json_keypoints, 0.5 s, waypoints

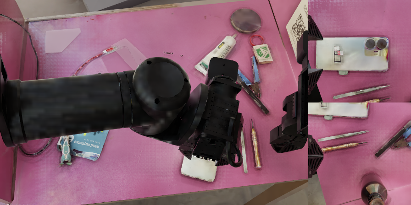R 335 -235 113, 0 -1 -100, -29 -96 0, 0. L 340 -87 83, -1 1 -100, -37 -93 0, 49. Camera 154 41 773, 42 -5 -91, -13 -99 0
{"right": {"points": [334.8, -234.4, 233.2, 338.2, -225.5, 113.2, 332.4, -244.7, 113.2]}, "left": {"points": [341.4, -87.9, 203.1, 327.4, -119.0, 83.0, 353.0, -54.8, 83.3]}}

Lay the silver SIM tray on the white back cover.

{"right": {"points": [334.9, -234.5, 233.2, 338.4, -225.6, 113.1, 332.5, -244.8, 113.2]}, "left": {"points": [330.0, -83.0, 224.5, 316.0, -114.9, 104.4, 341.9, -49.5, 104.6]}}
